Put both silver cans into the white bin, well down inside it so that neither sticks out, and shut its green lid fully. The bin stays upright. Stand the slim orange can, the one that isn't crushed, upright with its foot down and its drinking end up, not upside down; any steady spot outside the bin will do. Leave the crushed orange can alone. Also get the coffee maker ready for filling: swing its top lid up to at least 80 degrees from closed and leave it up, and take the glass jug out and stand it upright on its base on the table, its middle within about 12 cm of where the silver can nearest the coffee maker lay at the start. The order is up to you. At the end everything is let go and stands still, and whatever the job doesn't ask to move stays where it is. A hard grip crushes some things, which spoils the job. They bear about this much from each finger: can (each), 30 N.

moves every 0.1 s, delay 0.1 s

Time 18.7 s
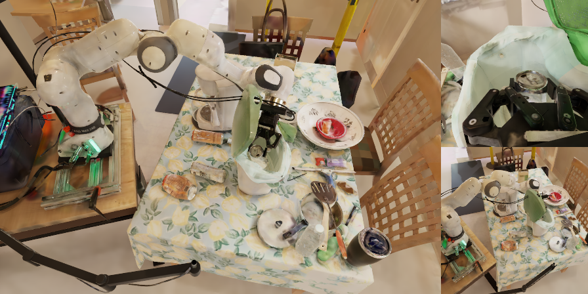C550 R539688397467556424413512548059e451607444

R508516492495503492500
R509512492496502493500
R510510492496501494500
R510507492496501494500
R510506492497501494500
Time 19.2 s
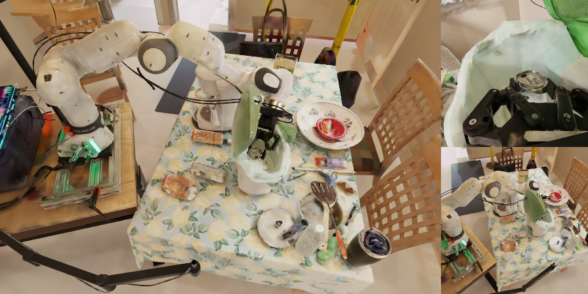C550 R539691397466556424415516550059e451608444

R510506493497501494500
R510506493497501495500
R508505494497500496500
R506505495498500497500
R504503497
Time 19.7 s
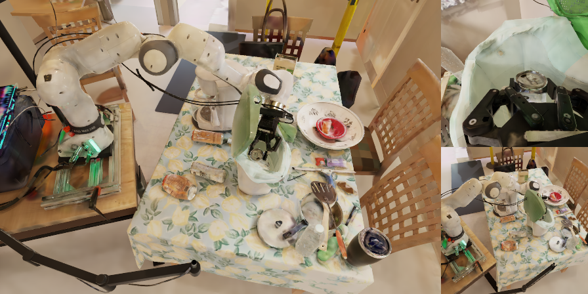C550 R540692396468556423416520550059e451610444

R502500498
R501498499
R500498499
hold
hold
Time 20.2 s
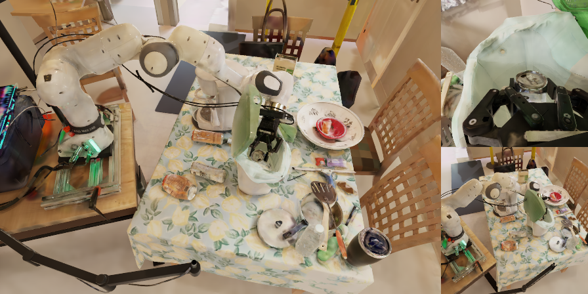C550 R542693395469556423416522550059e452611443

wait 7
R499499500500500501510
R499499500500500501510
R499499501500500501509
hold
hold
